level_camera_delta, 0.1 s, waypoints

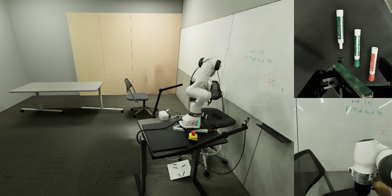R 775 784 1824, 1 100 -2, -88 2 48, 59. Camera 824, 0 35 94, 100 0 0

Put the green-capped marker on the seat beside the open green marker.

R492494490499498504499
